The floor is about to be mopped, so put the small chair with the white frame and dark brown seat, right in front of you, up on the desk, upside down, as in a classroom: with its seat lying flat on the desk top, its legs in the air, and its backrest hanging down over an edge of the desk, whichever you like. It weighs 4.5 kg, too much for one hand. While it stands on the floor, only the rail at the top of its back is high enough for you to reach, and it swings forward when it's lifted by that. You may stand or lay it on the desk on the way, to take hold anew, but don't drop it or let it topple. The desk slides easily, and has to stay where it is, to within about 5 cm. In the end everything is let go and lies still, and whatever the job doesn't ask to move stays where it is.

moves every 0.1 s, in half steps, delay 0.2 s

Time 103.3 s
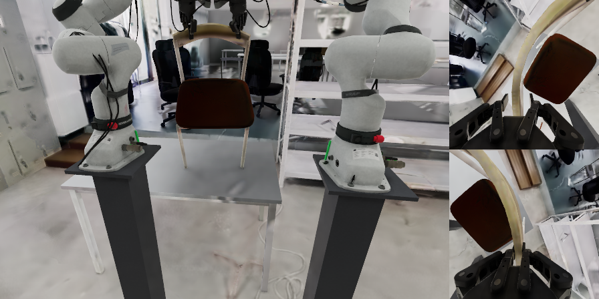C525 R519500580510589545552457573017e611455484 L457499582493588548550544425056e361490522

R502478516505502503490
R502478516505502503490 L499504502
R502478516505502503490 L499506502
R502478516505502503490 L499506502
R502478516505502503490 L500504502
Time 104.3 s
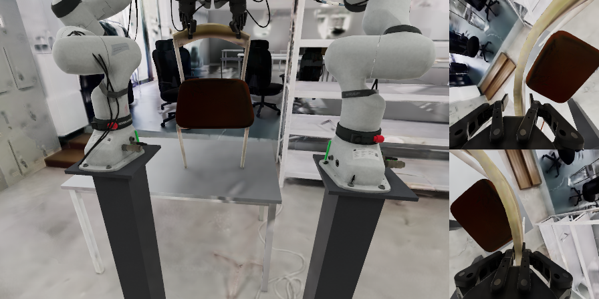C525 R519500580510589545552457573017e611455484 L456498582490587549549547427056e362487521

R502478516505502503490
R502478516505502503490
R502478516505502503490
R502478516505502503490 L500506502500502500470
R502478516505502503490 L499510504500502500470
R502478516505502503490 L499510504500500500460
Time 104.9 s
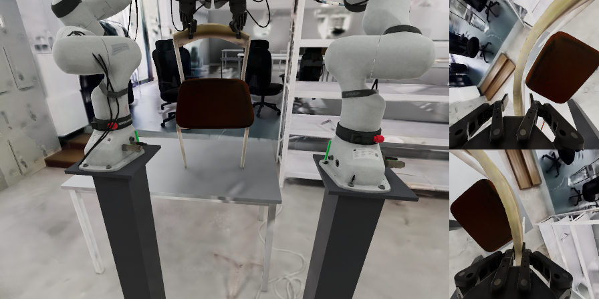C525 R519500580510589545552457573017e611455484 L457498582490587549549547427054e361487521

R502478516505502503490 L499508504500500500462e495500495
R502478516505502503490 L501506504500500500476
R500478516505502503490 L500506502498502500482
R500478516505502503490 L500506502498500500482
R500478516505502503490 L500506502498500500482
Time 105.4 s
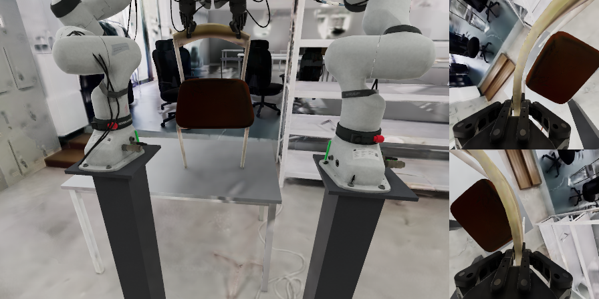C525 R519500580510589545552457573017e611455484 L457499582490586549549547427018e361488521

R500478516505502503490 L500506502
R500478516505502503490 L500506502
R500478516505502503490 L500506502
R500478516505502503490 L500506502
R499478515505502503490 L500506502
R499478515505502503490 L500506500
R499478515505502503490 L500506500
R499478515505502503490 L500506500
R499478515505502503490 L500506500
R499478515505502503490 L500506500
R499478515505502503490 L500506500
R499478515505502503490 L500506500
R499478515505502503490 L500506500
R499478515505502503490 L500506500
R499478515505502503490 L500506500
R499478515505502503490 L500506500
R499478515505502503490 L500506500
R499468513507502503540 L500506500
R498458509507502503540 L500506500
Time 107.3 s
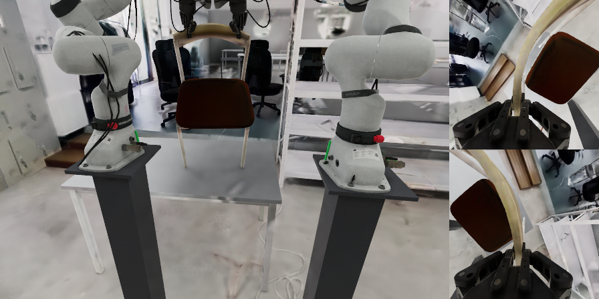C525 R519500580510589545552457573017e611455484 L457499582491586550549547427018e361487521

R499440504507504503540 L500506500
R501442496502504501540 L500506498
R509462488498508499527 L499506496
R509486477489510498515e477480479 L499506496
R513498460482514502500e478478476 L499506496
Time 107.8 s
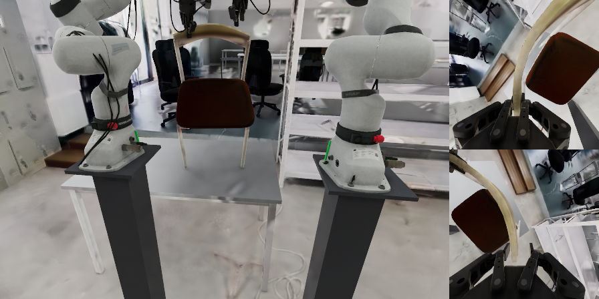C525 R519479580510584554553450568064e610450479 L457499583491586550550547427018e361487521

R521498448480518503500 L499506496
R546494434478532503500 L499506496
R565492419474542504500 L499506496
R595512412471560507500e499470451 L499506496
R613532412469572509500e509472449 L499506496
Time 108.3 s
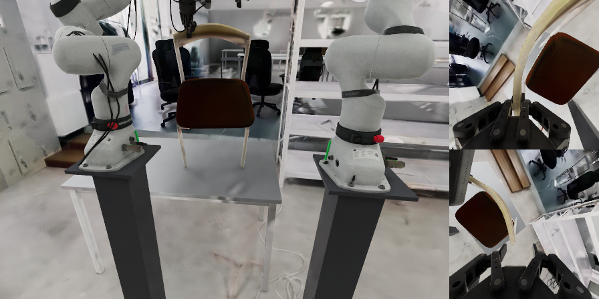C525 R525463568516585550561451563066e606443469 L457499583491586550550547427018e361487521

R634558422469580507500 L499506496
R644576430469586507500 L499506496
R646594439465586508500 L499506496
R647608443461586511500 L499506496
R644614450458584516500e572512508 L499506496
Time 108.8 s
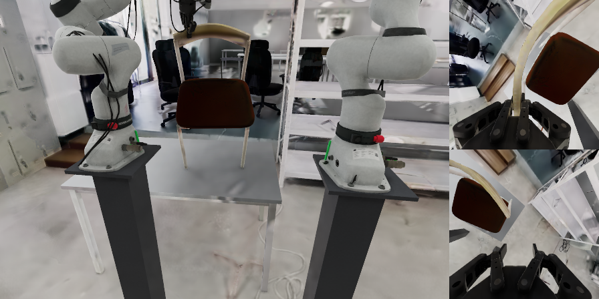C525 R547460550533590527584459535066e606437458 L457499583491586550550547427018e361487521

R641616451457582520500e583516512 L499506496
R632606457463584525500 L499506496
R624596461467586526500 L499506496
R605580467481586525500 L499506496
R590570473492586520500 L499506496
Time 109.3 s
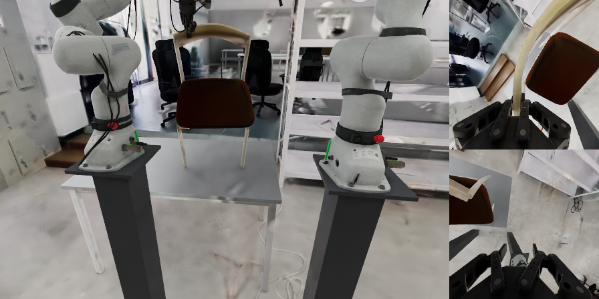C525 R573470541532594494594468495066e614436454 L457499583491586550550547427018e361487521

R571558477506584515500 L499506496
R557550481512584509500 L499506496
R544548488522580505500e571508461 L499506496
R539546491527578500500 L499506496
R538546495530576495500 L499506496
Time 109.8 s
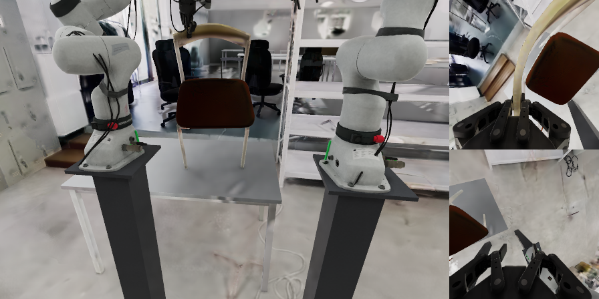C525 R588472537528595488579470446066e620436448 L457499583491586550550547427018e361487521

R541544499533576492500 L499506496
R545544506536576488500 L499506496
R547546508538574485500 L499506496
R548550512540572485500 L499506496
R546552514541572482500 L499506496
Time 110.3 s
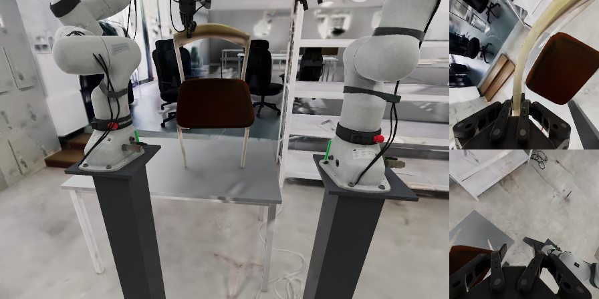C525 R592473536537593495543478412066e621434441 L457499583491586550550547427018e361487521

R547558518543572482500 L499506496
R548564522543572480500 L499506496
R551576527542570478500 L499506496
R553584533542572476500 L499506496
R558602540542572476500 L499506496
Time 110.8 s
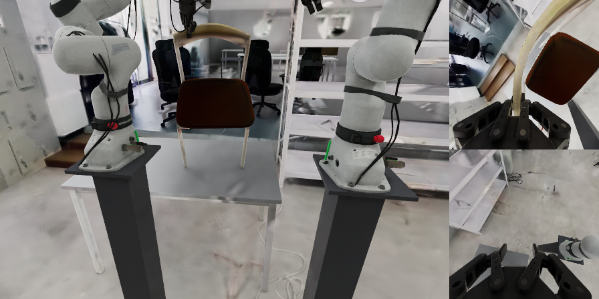C525 R597479538553585500500500400066e617433438 L457499583491586550550547427018e361487521

R564616545540574476500 L499506496
R570636554535572482500 L499506496
R575650559530572487500 L499506496
R572658561522570499500 L499506496
R563656561518568508500 L499506496
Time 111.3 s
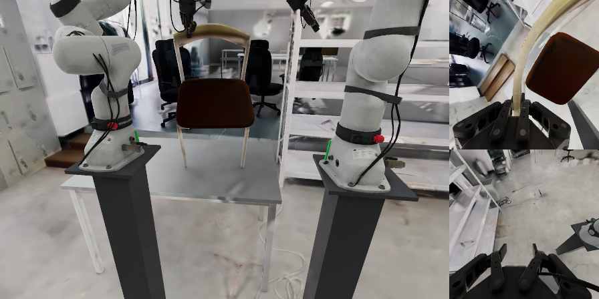C525 R604498547567574493464525410066e602433444 L457499583491586550550547427018e361487521

R553650570513564522500 L499506496
R543638580511562530500 L499506496
R531628589508558541500 L499506496
R524620595505554550500 L499506496
R511610594506550560500 L499506496
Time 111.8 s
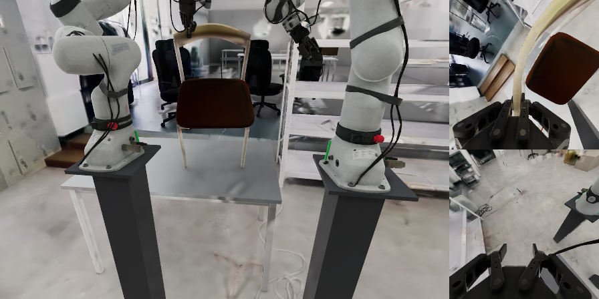C525 R611532556552581471432519429066e581443461 L457499583491586550550547427018e361487521

R503598592507548566500 L499506496
R492574582506546570500 L499506496
R484552573506546572500 L499506496
R475528567507546574500 L499506496
R472514564506544572500 L499506496
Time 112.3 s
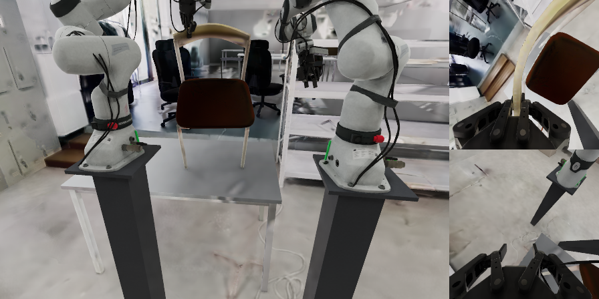C525 R610564567505590457415481452066e581461486 L457499583491586550550547427018e361487521

R471502560506544570500 L499506496
R473496560506544569500 L499506496
R476488557506544569500 L499506496
R478482554503544567500 L499506496
R482476554503546567500 L499506496
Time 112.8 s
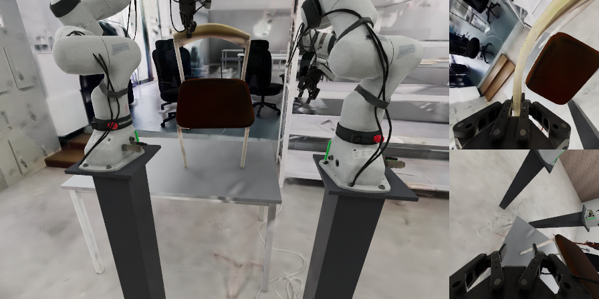C525 R603579572450576459426438475066e599475499 L457499583491586550550547427018e361487521

R484470553501546566500 L499506496
R489466550500546562500 L499506496
R494462546499544558500 L499506496
R500458543499538548500 L499506496
R504454542499534539500 L499506496
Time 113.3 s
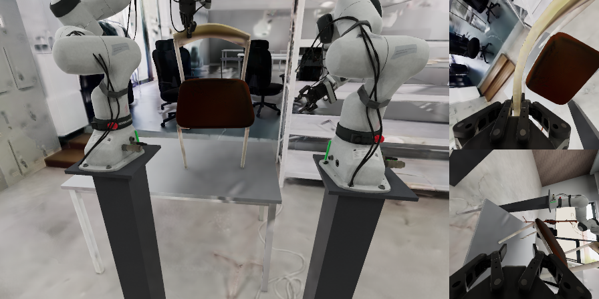C525 R597586574412541475459409495066e615489504 L457499583491586550550547427018e361487521

R508450541500526527500 L499506496
R509446539500520516500 L499506496
R513444538500516508500 L499506496
R513444538501514506500 L499506496
R516444535500510500500 L499506496
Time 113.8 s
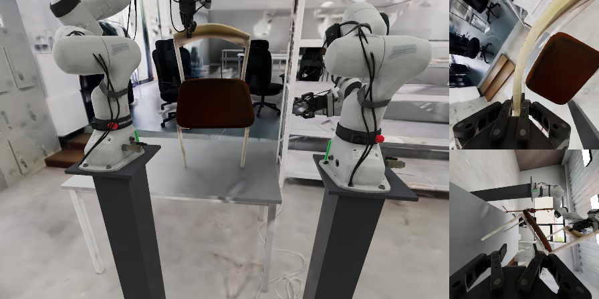C525 R595588575402518488482402502066e623497504 L457499583491586550550547427018e361487521

R518446533501508498500 L499506496
R520446532501508494500 L499506496
R520446532501508494500 L499506496
R520446532501506494500 L499506496
R520446532500506492500 L499506496
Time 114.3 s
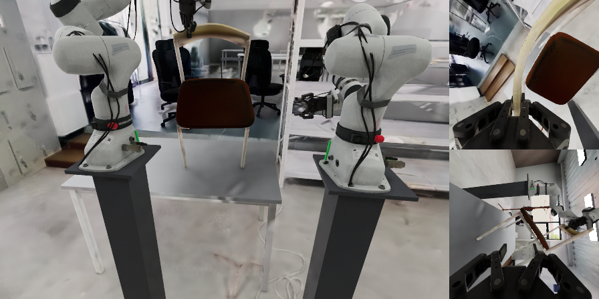C525 R594587575402514490485401502066e624498504 L457499583491586550550547427018e361487521

R520450526500506492500 L499506496
R516458517498504492500 L499506496
R508472506497502495500 L499506496
R496488499 L499506496
R490504494 L499506496
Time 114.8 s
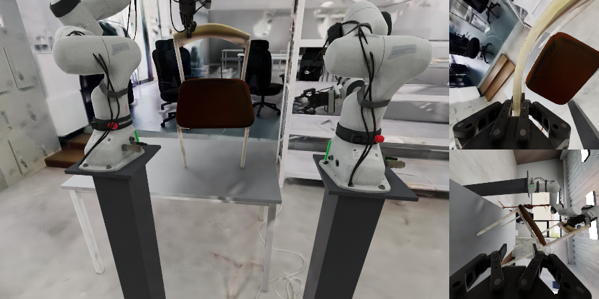C525 R598580580402517493483401501066e624496503 L457499583491586550550547427018e361487521

R488512491 L499506496
R492512494 L499506496
R500508498 L499506496
R505502503 L499506496
R507500504 L499506496
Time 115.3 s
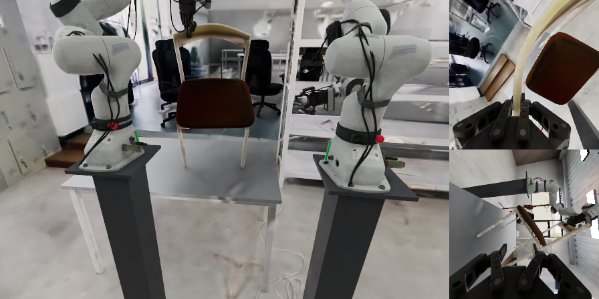C525 R596581579402517492483402504066e623494503 L457499583491586550550547427018e361487521

R505500505 L499506496
R503500503 L499506496
L499506496
L499506496
L499506496
